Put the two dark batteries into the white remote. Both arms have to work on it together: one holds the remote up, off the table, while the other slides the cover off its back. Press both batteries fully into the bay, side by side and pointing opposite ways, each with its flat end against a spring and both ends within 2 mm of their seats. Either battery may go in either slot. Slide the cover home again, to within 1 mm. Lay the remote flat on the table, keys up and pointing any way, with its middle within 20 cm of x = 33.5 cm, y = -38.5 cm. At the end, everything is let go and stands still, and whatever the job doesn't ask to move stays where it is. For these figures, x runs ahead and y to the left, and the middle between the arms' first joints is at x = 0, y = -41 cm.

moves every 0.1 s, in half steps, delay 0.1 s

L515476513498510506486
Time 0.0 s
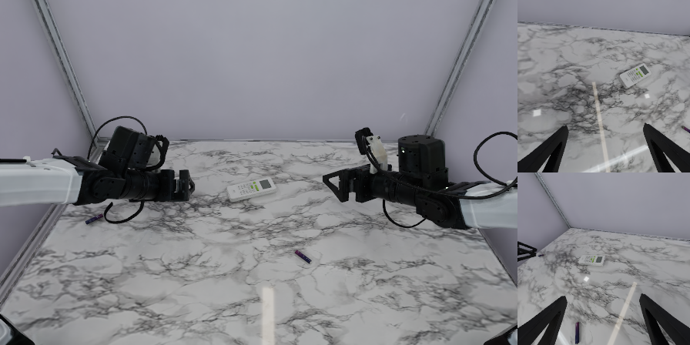C541 R548617384441540570581525553095 L451629385529569566596478482094

L528450527497520512486
L547448545497532516491
L560452557497542518500
L563486550494548521500
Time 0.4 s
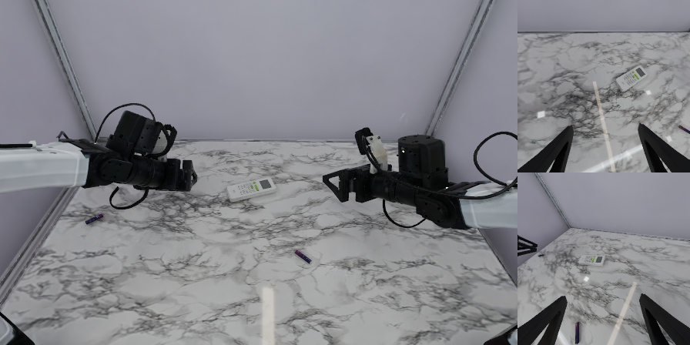C541 R548617384441540570581525553095 L456624390530570564595482475081

L560510545491552524500
L557516542491554522500
L556512544494556519500
L554512543497556518500
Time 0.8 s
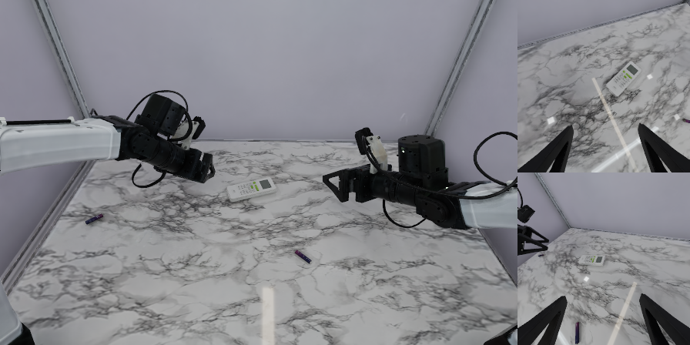C541 R548617384441540570581525553095 L465626398535577553589490455081

L552516542497556516500
L549524537498556514500
L548528535497558512500
L545534532497558510500
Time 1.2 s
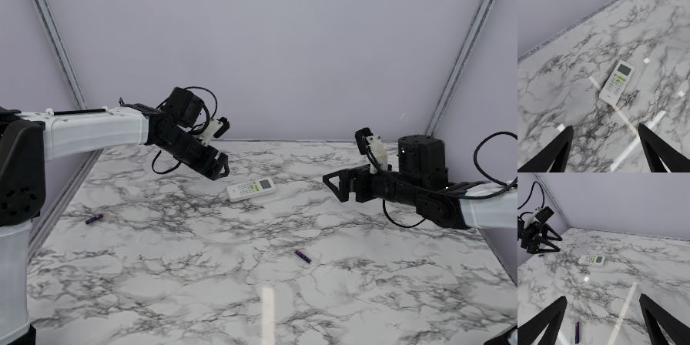C541 R548617384441540570581525553095 L474630406541581543576496435081

L543536529498558506500
L541542525499558504500
L537540517498556501500
L528528510498546499500
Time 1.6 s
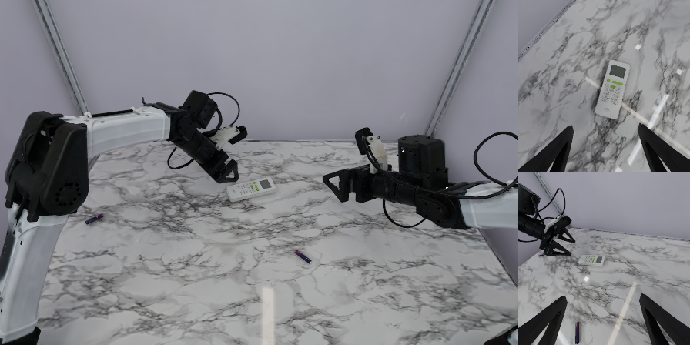C541 R548617384441540570581525553095 L481638412546584531557499418081

L522522504499536498500
L516514501499528496500
L518508503500524494500
L517506507500520494500
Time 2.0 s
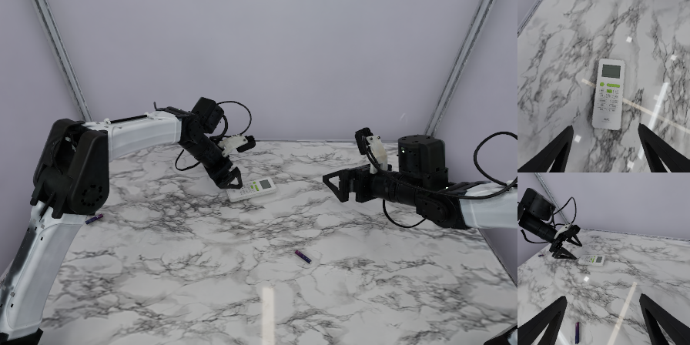C541 R548617384441540570581525553095 L485645413548585522544499410081

L515504506500516494500
L513504504500514494500
L512502503500514494500
L513502504500514494500
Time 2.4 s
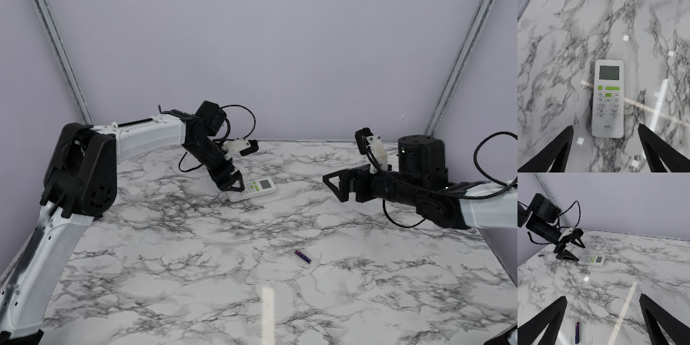C541 R548617384441540570581525553095 L486648414549585520539499408081

L515500505500514494500
L512496501498510493500
L508492500498508493500
L507488498498508493500
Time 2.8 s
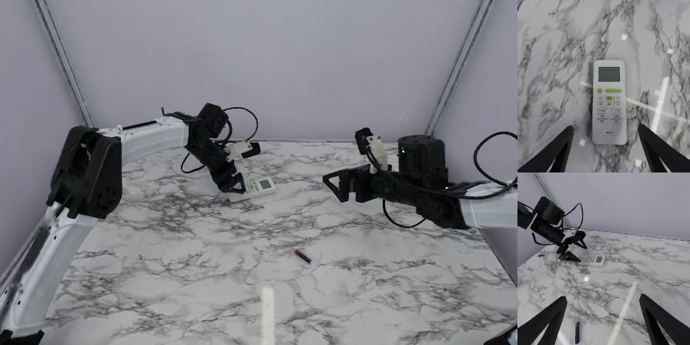C541 R548617384441540570581525553095 L487650415550585518535500406081

L506484500498506493500
L506484500498506493500
L506486500498506493500
L504490499499504496500
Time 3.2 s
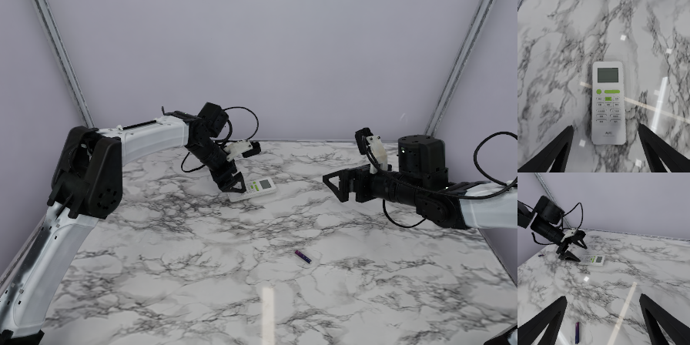C541 R548617384441540570581525553095 L488649415551584518534499406081

hold
hold
hold
L497500503
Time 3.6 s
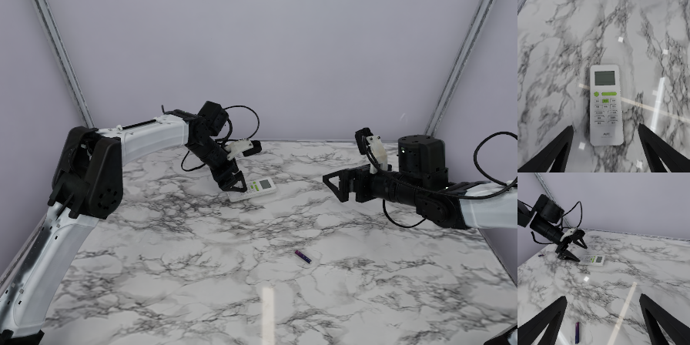C541 R548617384441540570581525553095 L489648414553584516532498405081

hold
hold
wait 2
L515514505
L526524505501498498500
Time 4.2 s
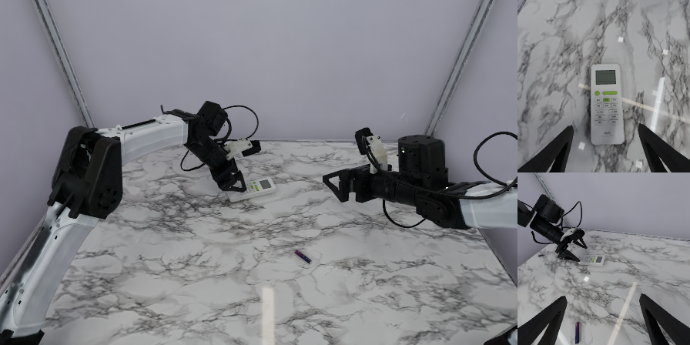C541 R548617384441540570581525553095 L488648414553583516533498406081

L534534506
L533530501
L532522503
L532512503
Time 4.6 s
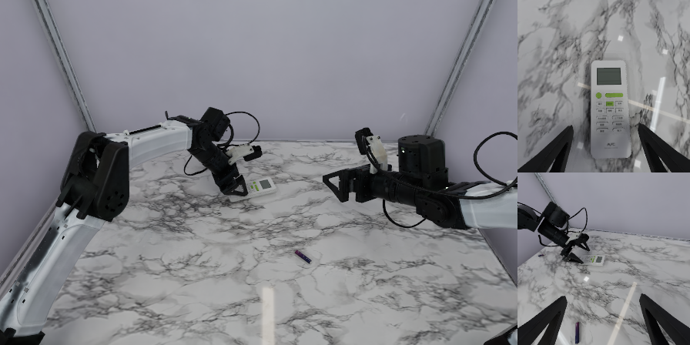C541 R548617384441540570581525553095 L489654416552584515533496406081

L530508503505498497500
L528510504505496497500
L526512504
L524514503
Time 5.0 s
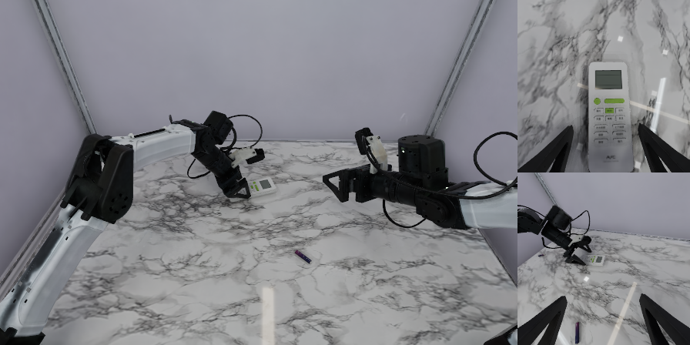C541 R548617384441540570581525553095 L491656416553584515533496406081

L522516502
L519514499
L517512499
L517504499
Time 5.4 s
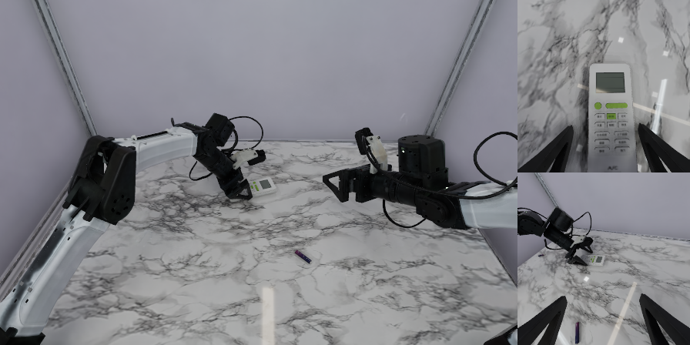C541 R548617384441540570581525553095 L492658417553583516534496406081

L517502499
L517502499
L517502499
L515502498
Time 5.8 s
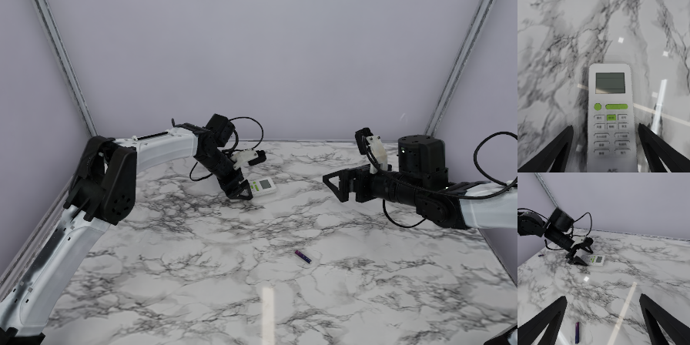C541 R548617384441540570581525553095 L493658416553583516534496406081

L508502500
hold
L493502504
L491504502
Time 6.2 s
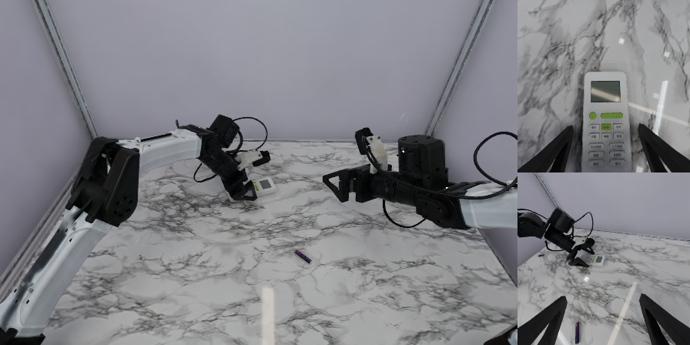C541 R548617384441540570581525553095 L495658416553583517534498406081

L494504500
L497504497
L497504497
L497502497
L497502497
L497502495
L497502495
L499502498
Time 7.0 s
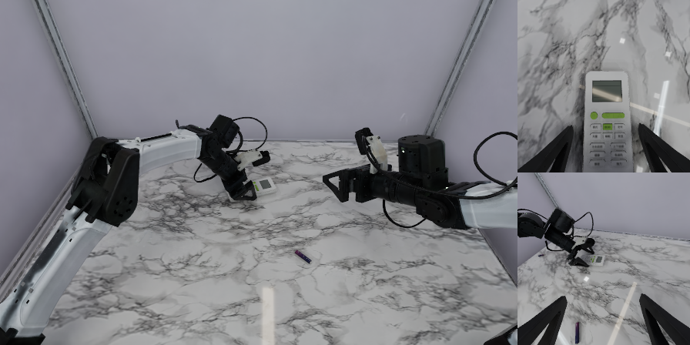C541 R548617384441540570581525553095 L495659416553583518534498406081

hold
L500494500
L500494500
L500496500
L500494500
L500496500
R482498503494498513490 L500496500500502500492
R463498504486494525490 L500496500500502500492
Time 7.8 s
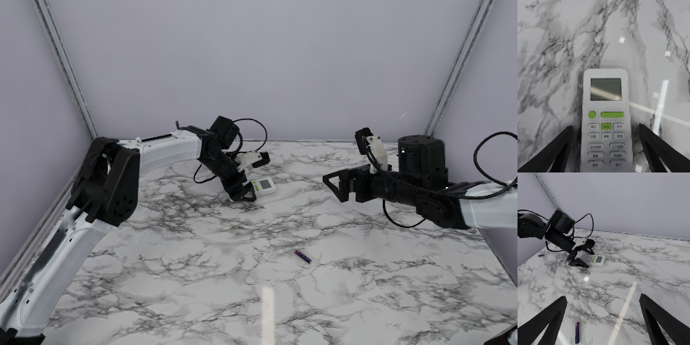C541 R548617384441540570581526553093 L495659416553583517534498406080

R448496506481492536494 L500496500500500500484
R436484506479488544500 L502496501500500500484
R429466508481488551500 L501494502500500500484
R426452511482488553500 L502494501500502500484
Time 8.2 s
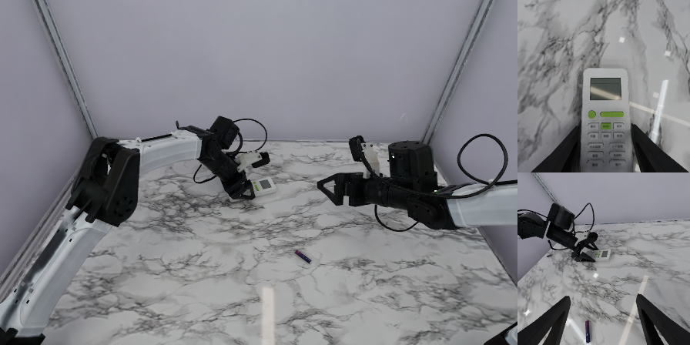C541 R544623383435543563576541550085 L495659416552583517534497406059

R426444511482486553500 L501470502502500501484
R424444509482486553500 L501446502502500499484
R427446506481484551500 L507422504511506497492
R428448504480484548500 L513404506520510495492
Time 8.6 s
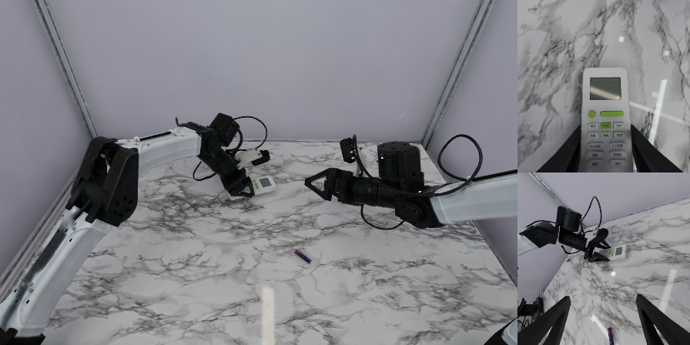C541 R535624383425537555564562545085 L495656415552584516534497406055

R444450505487486538500 L513414506520510495492
R445448503485486537500 L518418503533516493490
R444452498482484539500 L522418504547520491490
R438458496477482541500 L521426498558524488490
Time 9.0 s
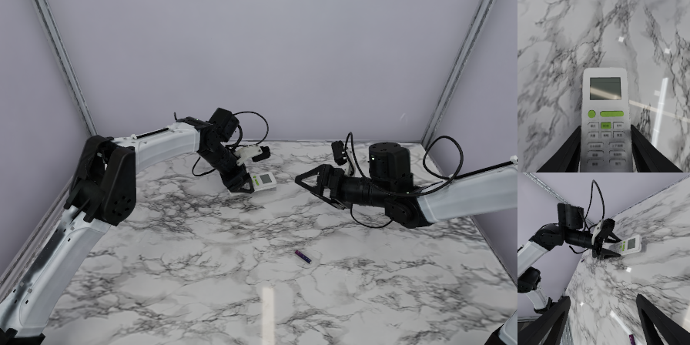C541 R529624383417531547551577539085 L494653415553583517530501405055

R436464492474480540500 L528432498567526486490
R437464488472478540500 L531436494573526484490
R437460486472478540500 L529436494576526483490
R440460484472476538500 L520432487578524483490
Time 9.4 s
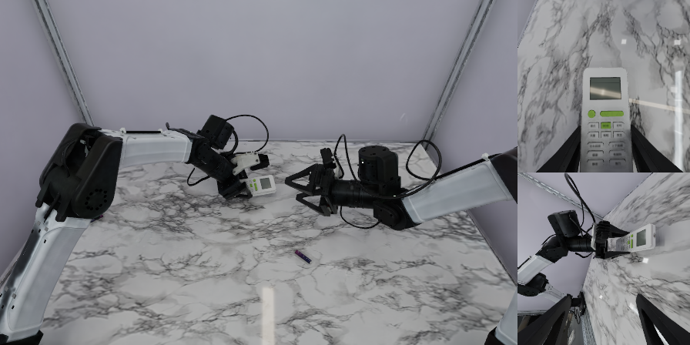C541 R522626381410526536537589527085 L494652409557578526519518404055

R441466482470476537500 L515424486580522482490
R444468479469474535500 L507416477583520481490
R447472476468474532500 L503412470583520481490
R450472473467472528500 L495408459583518481490
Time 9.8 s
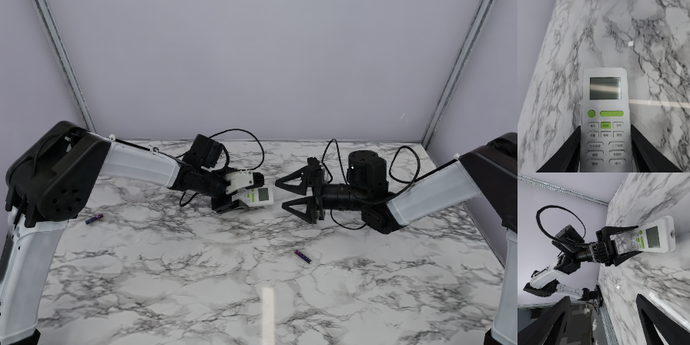C541 R515628377405519523522597511085 L492653401562569537509541409055

R452472473467472526500 L491406453583516481490
R462470480479478523500 L498410472568512482490
R466474480480478519500 L494408471566510482490
R469478478480478517500 L487408465566508482490
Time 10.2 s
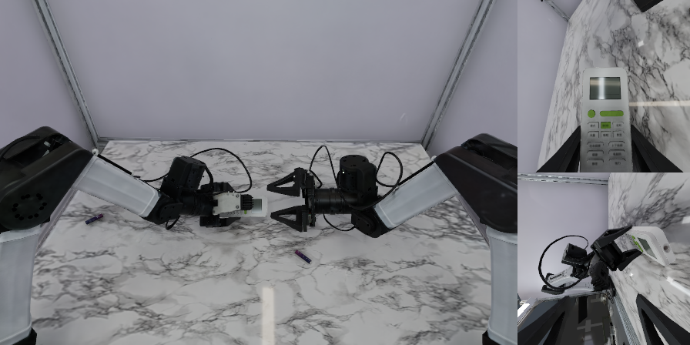C541 R509629373402514511513599495085 L488649391568556547502562422055

R468478480481480515500 L478420454559506484490
R467482478481478515500 L474420446558506486490
R467486476479478515500 L475412449559506484490
R469486478480478513500 L468414445559506484490
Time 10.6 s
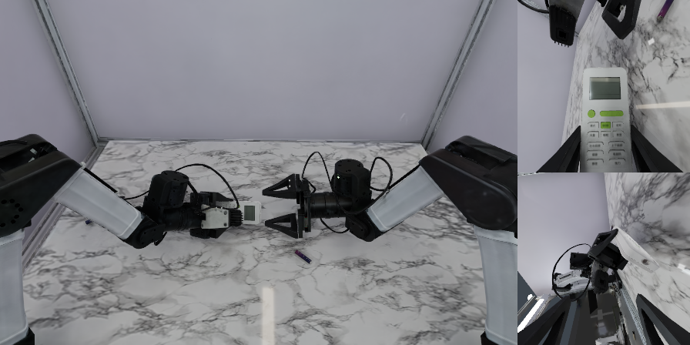C541 R506631370401510501510598483085 L484646382572545553500576435055

R475482484486484511500 L480420461550504486490
R475480486491486510500 L484422468546502484490
R474478488495488509500 L485426473542500485490
R472482490495488509500 L480434469537500486490
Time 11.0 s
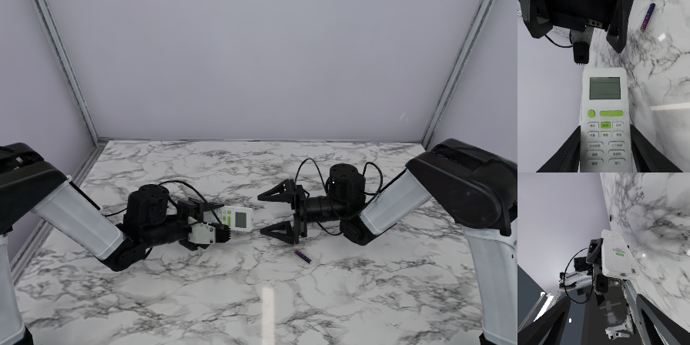C541 R504632367400508494509596473085 L479642374575535557500585448055

R474484490496488507500 L481438472533500487490
R476484495498490508500 L486438477531498486490
R480482498500492508500 L489442480527498487490
R482482499500494506500 L489448482524498488490
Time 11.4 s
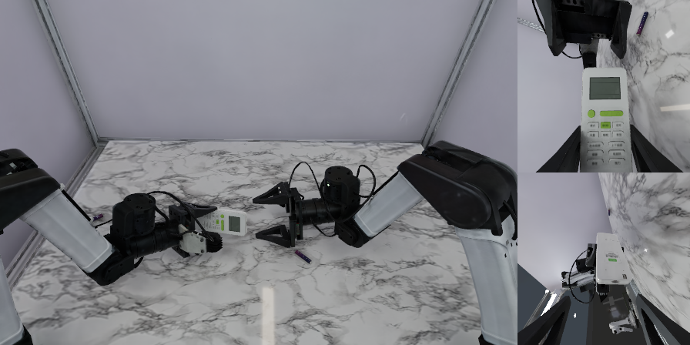C541 R501633365401506490509595469085 L476640370576529558501589455055

R482482497500494506500 L488450484524498490490
R482482497500494506500 L488454484522498490490
R480482498500494506500 L488456484522498490490
R483484501502494507500 L491456487520498489490
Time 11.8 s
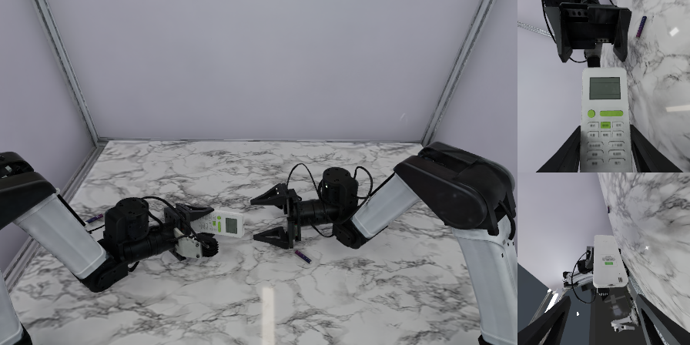C541 R500634364401506488509594467085 L475638368576526559501591459055

R485482502505494506500 L495458490517498491490
R489480503505496506500 L496458493515498490490
R489480503505496506500 L497460495515498490490
R488480505505496506500 L495464494513498491490
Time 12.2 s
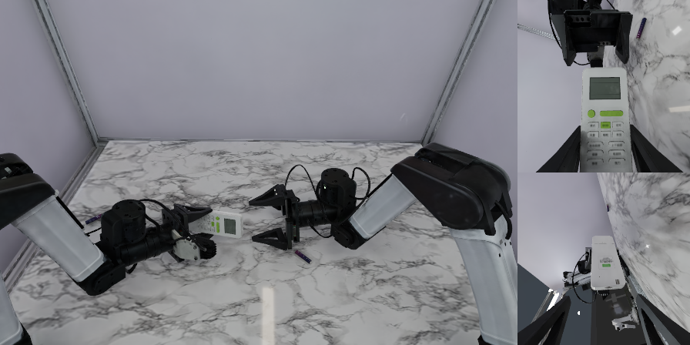C541 R499634363401505487510593465085 L475637367577524560501592461055

R488480505507496506500 L495466494513498491490
R491484503505498506500 L495468494512498493490
R496492501 L497470497510498493490
L500474500510498493490
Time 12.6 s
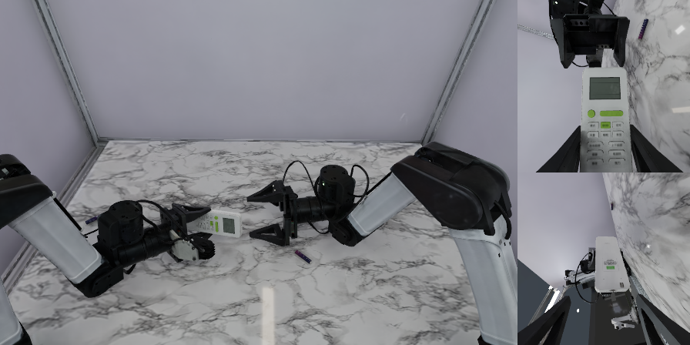C541 R498631364401503486508594468085 L474635366577521560503593464055

L499484502506498495490
L500494500
hold
L500504500
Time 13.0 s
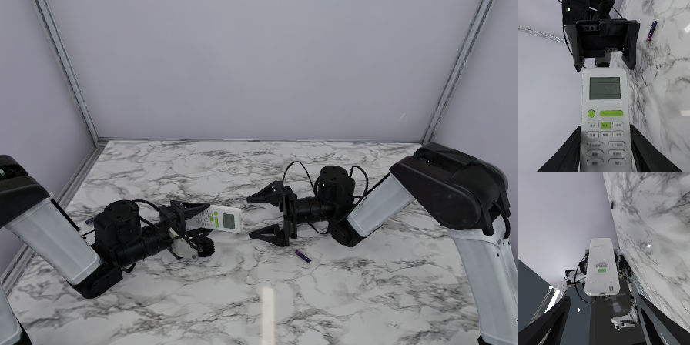C541 R498632364401503486507594468085 L474632366577517561505594468055

L500506500
L500506500
L500504500
L500504500
L500504500
L500504500
L500504500
L498504499
hold
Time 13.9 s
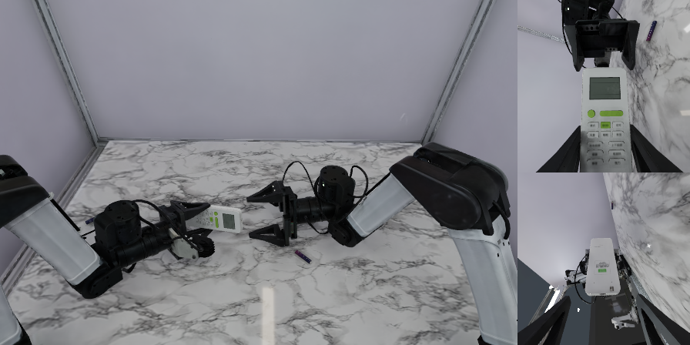C541 R498631364401503486507594468085 L474632366577517561505594467055

hold
hold
R483500495502502501500
R469498491503504503500
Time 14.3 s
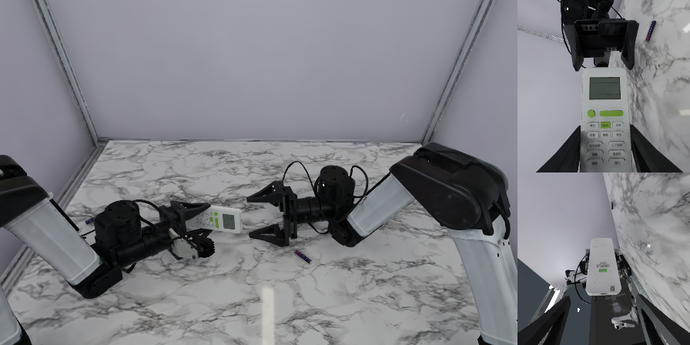C541 R498631364401503485507594468085 L474633366577517561505594467055

R462498489505506504500
R461496491505508504500
R470496502503508503500
R476494510503508503500
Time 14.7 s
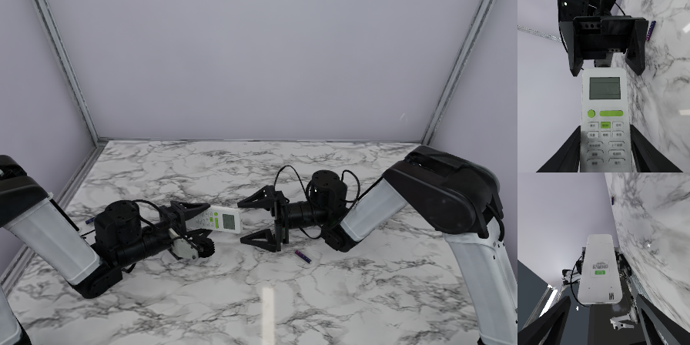C541 R493632360401502484507595469085 L474633366577517561505594467055

R478496512501508502500
R478498510502508501500
R477498506500506500500
R479500506
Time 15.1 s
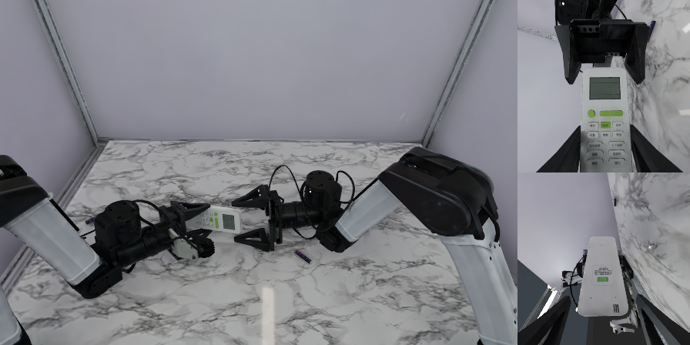C541 R489631361401501486505595470085 L474633366577518561505594467055

R485502508
R493508508497506497500
R496508507497506497500
R498508508497506497500
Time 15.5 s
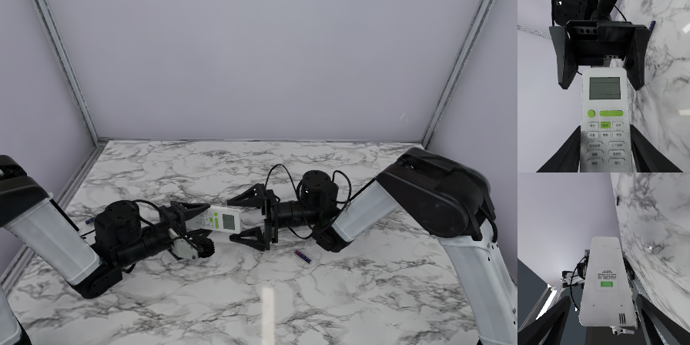C541 R488630361401500486505596471085 L474633366577518561505594467055

R498508508497504497500
R498508506
R498508506
R497506503
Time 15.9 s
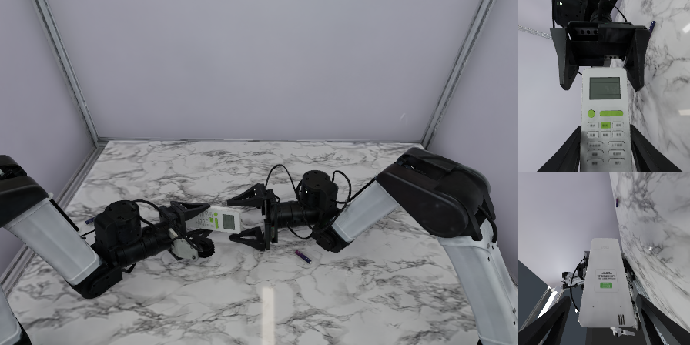C541 R488631361401501487505595470085 L474633366577518561505594467055

R499504502
R498500501
hold
hold
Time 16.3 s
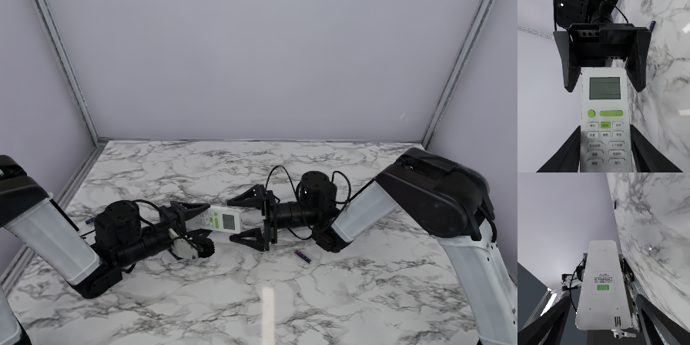C541 R487632361401502488505595469085 L474633366577518561505594467055

hold
hold
hold
R501500498500500500460
R501500498500500500460
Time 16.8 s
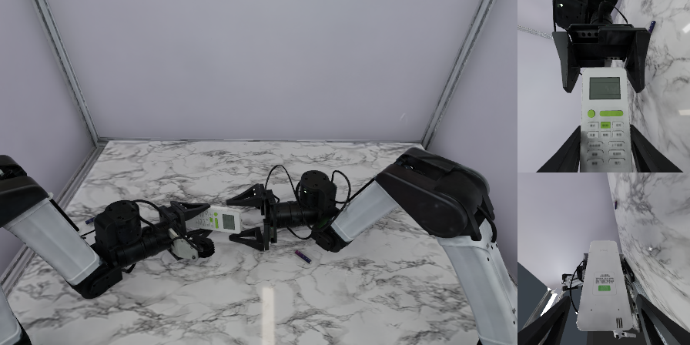C541 R487631362401502488505595470078 L474633366577518561505594467055

R501500498500500500460
R501498498502500501460
R502498499502500501460
R502498499502500501460
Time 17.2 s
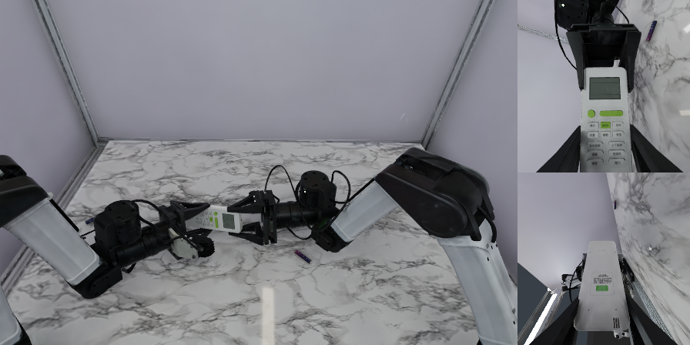C541 R487632362401502488506595469054 L474632366577517562505594467055

hold
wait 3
L502502501500500500518
L500502500500500500518
L500502500500500500515
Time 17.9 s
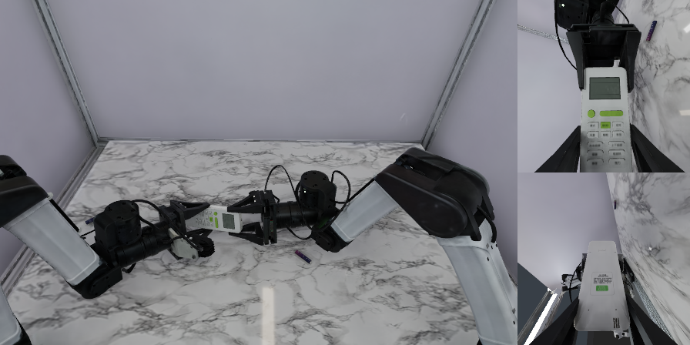C541 R487632362401502488506595469054 L474632366577517562505594467064

hold
hold
hold
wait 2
R500496500 L483500487
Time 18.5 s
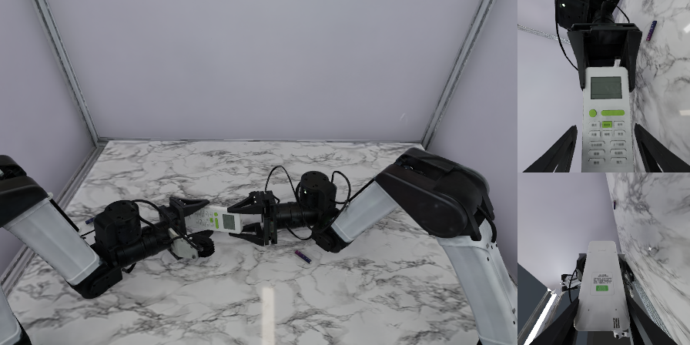C541 R487632361401502488506595469054 L474632366577517562505594467071

R500494500 L466496473
R500494500 L451492461
R500496500 L445476459
R504498501516500501490 L464476475
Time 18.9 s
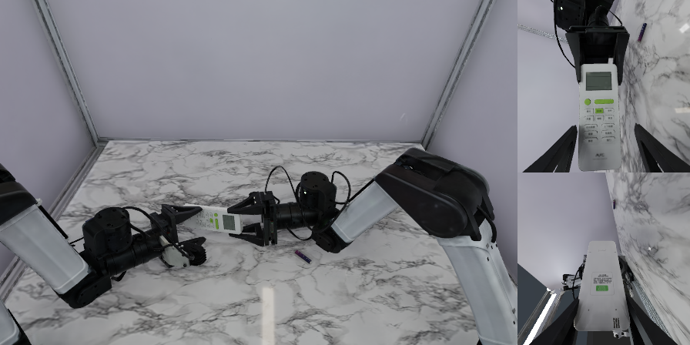C541 R487632361401502488506595469054 L469633361576519562505594466071

R507502498532500499490 L484486485
R512506495545500497490 L500498494
R512506493552500494490 L501504496
R514502496556498495490 L496498484487506500500
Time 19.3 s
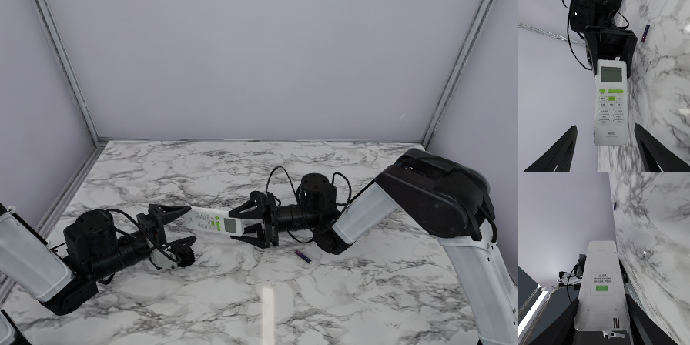C541 R488634360401505488507598482054 L466630359576516563507594468071

R514500496557498496490 L491492472477508500500
R516504494558496494490 L495490467465508498500
R517510491558496494490 L501500469455506497500
R517510491559494492490 L508530471443506502500
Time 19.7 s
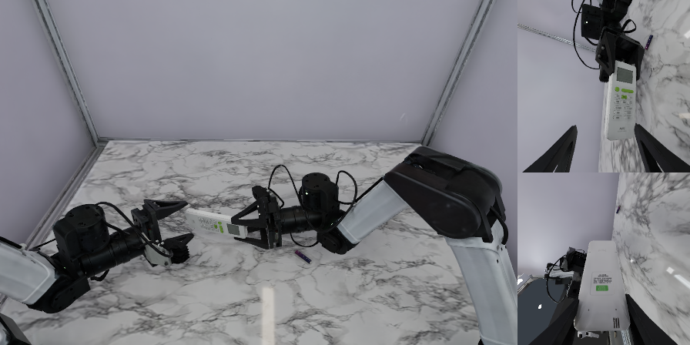C541 R490635359401509488508599509054 L465624357578515561510593465071

R517510491558494494490 L517538476438506505500
R517510491557492492490 L523526478439506503500
R520510489556490494490 L526516474441506501500
R522512488557490492490 L527514471444506500500
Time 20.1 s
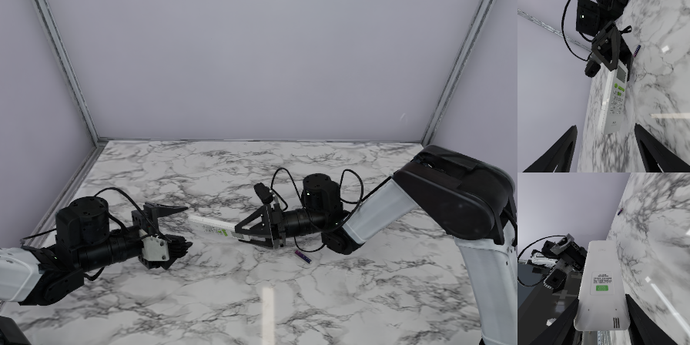C541 R492636357402515488510593536054 L466626355578529555509582444071

R524512488556488494490 L526516468443504502500
R525514486556488494490 L526516468443502502500
R524512488556486494490 L526510468445502503500
R527514487554486493490 L524508467448500501500
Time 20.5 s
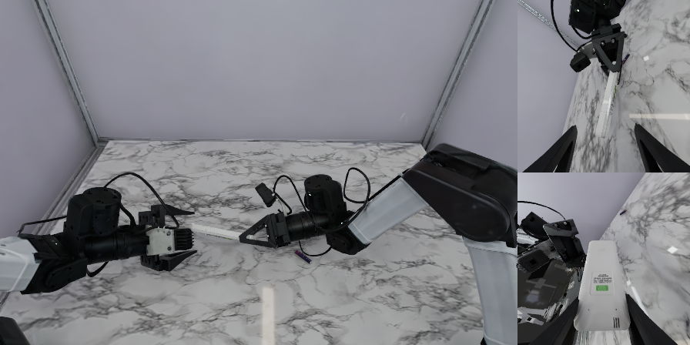C541 R495638355403521488509580560054 L469628352578541547509567426071

R529512488554484493490 L525508466448500501500
R529514486554484493490 L523508463447498503500
R532514484554484493490 L523506463447498503500
R532516484552482492490 L523508465446498505500
